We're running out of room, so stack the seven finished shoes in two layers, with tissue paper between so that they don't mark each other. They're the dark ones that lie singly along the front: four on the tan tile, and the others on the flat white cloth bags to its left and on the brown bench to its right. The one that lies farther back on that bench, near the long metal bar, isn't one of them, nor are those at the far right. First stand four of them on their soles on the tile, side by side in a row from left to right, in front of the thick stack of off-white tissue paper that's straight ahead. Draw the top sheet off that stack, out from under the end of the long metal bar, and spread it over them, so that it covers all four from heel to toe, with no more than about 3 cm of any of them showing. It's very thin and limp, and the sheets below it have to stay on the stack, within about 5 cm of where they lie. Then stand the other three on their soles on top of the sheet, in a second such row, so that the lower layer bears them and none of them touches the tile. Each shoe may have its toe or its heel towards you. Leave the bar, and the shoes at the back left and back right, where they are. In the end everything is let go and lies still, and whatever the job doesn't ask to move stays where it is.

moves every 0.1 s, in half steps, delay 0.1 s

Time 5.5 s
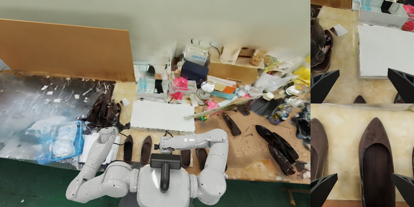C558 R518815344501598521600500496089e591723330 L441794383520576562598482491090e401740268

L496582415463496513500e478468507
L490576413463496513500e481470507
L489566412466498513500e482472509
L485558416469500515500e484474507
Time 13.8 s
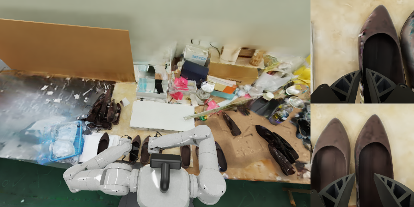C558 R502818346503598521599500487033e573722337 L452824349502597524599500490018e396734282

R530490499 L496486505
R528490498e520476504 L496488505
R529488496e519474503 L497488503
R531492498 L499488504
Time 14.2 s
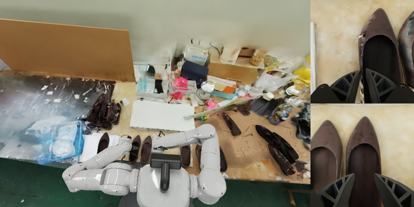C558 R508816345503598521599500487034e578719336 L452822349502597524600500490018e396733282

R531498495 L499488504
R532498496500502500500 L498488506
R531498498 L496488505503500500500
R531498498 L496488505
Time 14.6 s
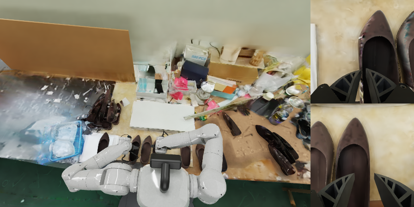C558 R514816345503598521599500486034e583717335 L452820350503597525600500490018e395732282

R531498495 L497490503504500501500
R531498495500502500500 L500490503
R521498497 L499494502
R520498498 L497494503503500500512
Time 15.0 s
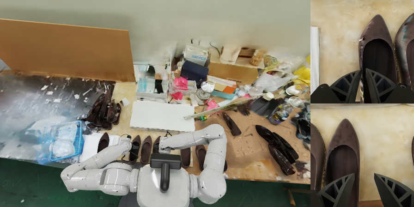C558 R519816344503598521599500485034e588715334 L452819350502596526600500490020e394731282

R525498498 L496492505503500500512
R532500496 L497490503503500500507
R532500496 L499490504504500501500
R531500495500502500500 L500490503
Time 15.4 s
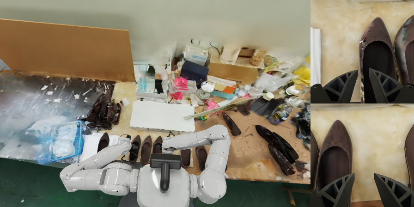C558 R525816344503598521599500485034e593714332 L452817350502596528600500490029e394730282

R531500495 L497492503503500500500
R531500495 L497492503506500500500
R521500497 L497494503
R521500497 L499494502502502501508
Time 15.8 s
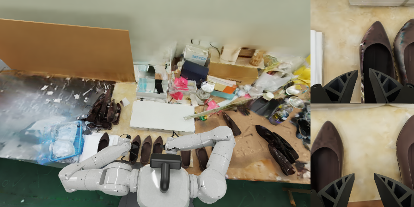C558 R530816343503598521599500483034e597713330 L452816351503595531600500490029e393728282

R524498497500500500500 L499492504503500500508
R532500496 L499490504503500500505
R531500495498502499500 L497490503503500500500
R531500495 L499490504504500501500
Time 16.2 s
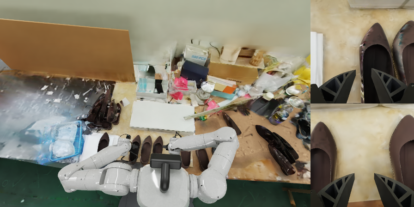C558 R536816343504598521598500483034e602711327 L452814352503595532600500490036e393727281

R529498496 L499490504
R529500496 L497492503503500500500
R522500495 L497494503
R520500496500502500500 L499494502503502500508
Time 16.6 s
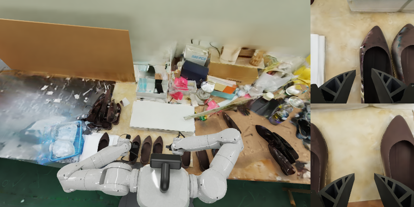C558 R541816342504598521598500482034e605710325 L452813352503594534600500490038e392726281

R518498497 L500494503504500501508
R518498497 L497494503504500501505
R517500496 L499494502
R517500496 L499494502
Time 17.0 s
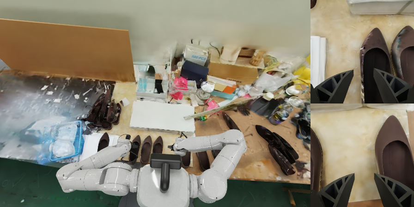C558 R544815342504598521598500481034e608709323 L452812352503593536600501490043e392725281

R515500497 L500494503
R513498498 L497496503
R511500496 L499496504503500500500
R510500498 L499494504
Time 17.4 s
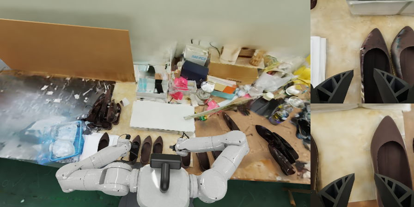C558 R547816342504598521598500481034e610708321 L452811353503593537600501490043e392725281

R510500498 L499496502
R510498498500502500500 L499496502
R508500497 L499496502
R510500498 L500496503503500500500
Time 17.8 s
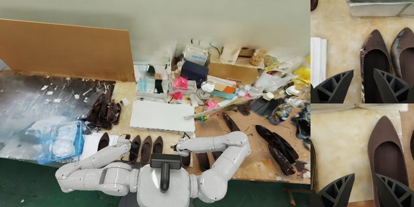C558 R548815342504598520598500480034e611708320 L452811353503593537600500490043e391724281

R510500498 L500496503
R510498498 L500496500
R508498497 L499496502
R510500498 L499496502
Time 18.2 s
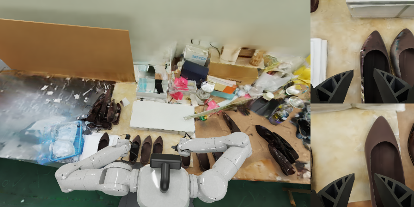C558 R550815341504598521598500480034e613708319 L452810353503593538600500490043e391724281

R508500497 L499496502503500500500
R505500497
hold
hold
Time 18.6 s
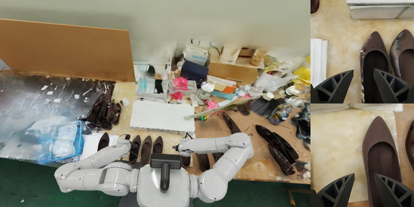C558 R551815341504598521598500480034e613708318 L452810353503592539600500490043e391723281

hold
R504520498499496502500
R508542499499494502500
R513552498
R507548498
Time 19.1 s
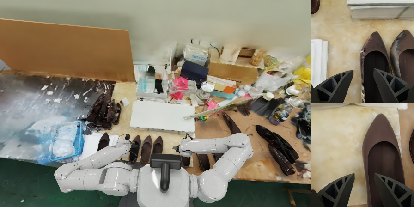C558 R552823341503598520599501483034e612710318 L452810353503592539600500490043e391723281

R503544500
R503544500
R501528498500500500466
R501510498501500498466
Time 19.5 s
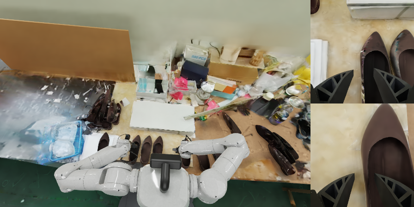C558 R553829341503598520599501483015e611713320 L452810353503592539600501490043e391723281

R502500501501500498480
R500500500498500499492
R500500500498500499492
R500500500500500500492
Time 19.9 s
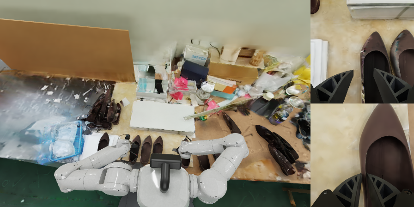C558 R553829341503598520599500483009e610714320 L452810353503592539600500490043e391723281

R475486502
R448472506501498498492
R449476507
R445486509504496501492
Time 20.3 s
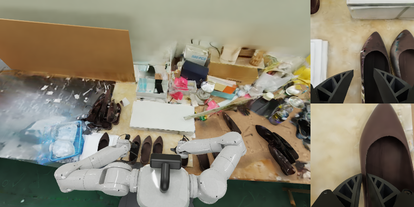C558 R546826342504598521599500484009e606715323 L452810353503592539600500490043e391723281

R442494506
R433494508
R459496508501498498492
R468496507
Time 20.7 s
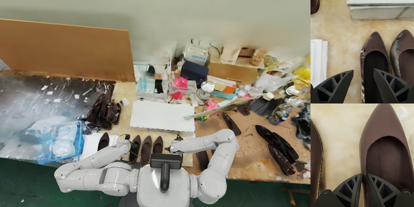C558 R536825343504597522599499485009e599717328 L452810353503592539600500490043e391723281

R468496504
R465496504503498500492
R472496505
R479498503
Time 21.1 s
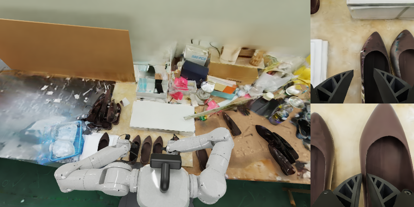C558 R530824343504597523599499487009e594718330 L452810353503592539600500490043e391723281

R483498504
R485498503
R486498504
R486498504
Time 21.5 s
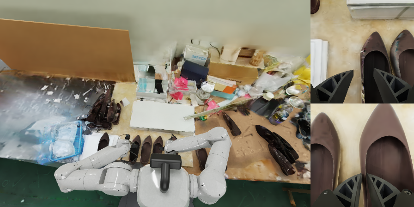C558 R527824343504597523599499487009e592719331 L452810353503592539600500490043e391723281

R487498502
R487498502
R493498502
hold
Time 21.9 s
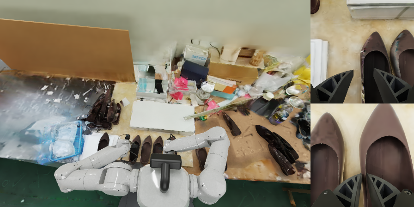C558 R526824343504597523599499487009e590719332 L452810353503592539600500490043e391723281

hold
hold
R480512504503500500492
R464524509
R465528504
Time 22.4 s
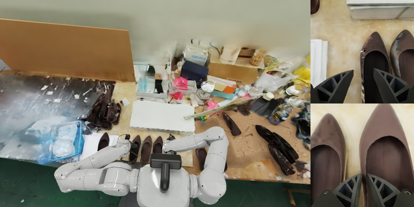C558 R522827344505597524599498487009e587721333 L452810353503592539600500490043e391723281

R476524503
R489514501500500500514
R494506500500500500510
R497502500500500500508
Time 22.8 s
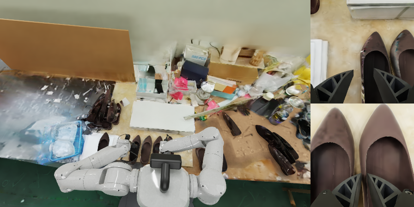C558 R520829345505597524599498487018e584723333 L452810353503592539600500490043e391723281

hold
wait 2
R497460503503500500500
R496418505506500500500
R494402519520498501518
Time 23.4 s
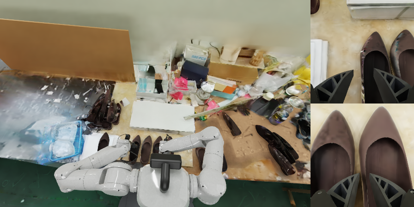C558 R520822345506596526599498486018e584720334 L452810353503592539600500490043e391723281

R498412527531498500518
R501452511520498498511
R500486500
hold
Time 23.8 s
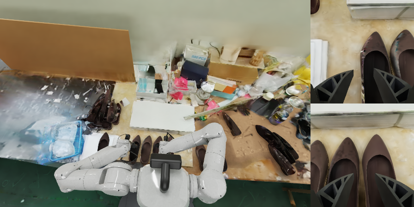C558 R519811349506592539599500486036e585714336 L452810353503592539600500490043e391723281

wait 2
R503500505e503498500
R511502528503498500500e511498496
R520506559503496500500e523496491
R537508586503494500500e534492487
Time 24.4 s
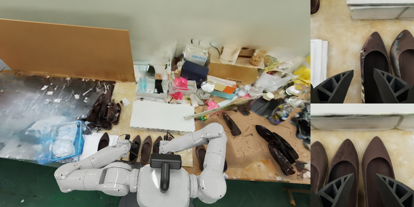C558 R522812356505592540600499490036e588713334 L452810353503592539600500490043e391723281

R552508605506494500500e543490484
R573508615504496498500e547488479
R593508613498496499500e552488476
R614504610496498499500e554486470
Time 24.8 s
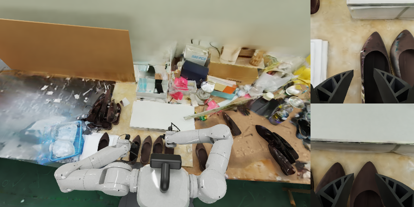C558 R533814374503592540600499496036e596711331 L452810353503592539600500490043e391723281

R633502597494500498500e554488467
R641498578490502497500e553488466
R646496556487504500500e548488465
R641492538485506503500e545488465
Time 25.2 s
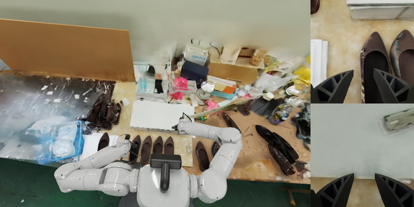C558 R563814390503595531600498497036e606709324 L452810353503592539600500490043e391723281

R632490521485508503500e539490467
R609488511489508504500e531492473
R583490505492506503500e524494478
R550494500494504500500e513498488
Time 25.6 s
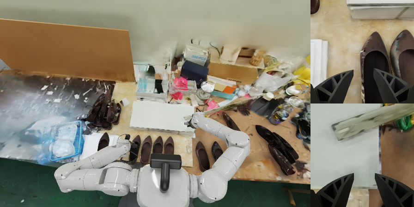C558 R581813391502597523600500494036e612707320 L452810353503592539600500490043e391723281

R520496501e505498494
R503498500
hold
hold
